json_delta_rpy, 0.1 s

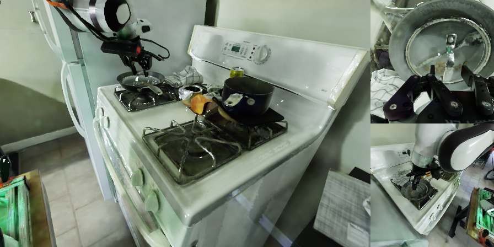R 565 362 101, 29 19 -94, -55 83 0, 54. Camera 229 -370 344, 54 65 -53, 79 -61 5

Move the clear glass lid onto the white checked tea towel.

{"arm": {"position": {"x": 0.0, "y": -0.1, "z": -0.4}, "grip": 0.15}}
